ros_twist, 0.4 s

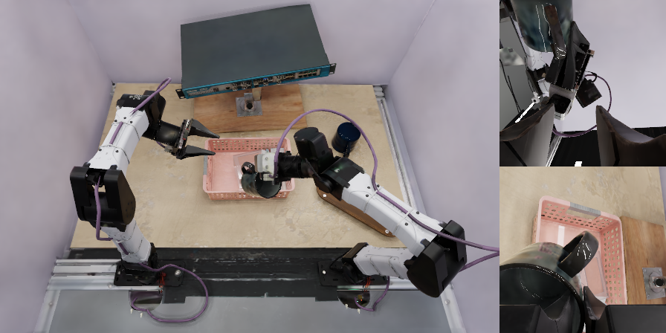R 248 -28 223, 25 83 -50, 87 3 49, 8. L 281 108 286, -12 -91 -41, 94 -24 25, 43. Camera -160 17 970, 48 -1 -88, 0 -100 1

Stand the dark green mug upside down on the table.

right_twist: {linear: {x: -0.011, y: -0.017, z: 0.009}, angular: {x: 0.09, y: -0.16, z: 0.16}}
right_gripper: {position: 0.000}
left_twist: {linear: {x: -0.040, y: -0.053, z: 0.002}, angular: {x: -0.01, y: 0.00, z: -0.19}}
left_gripper: {position: 0.043}
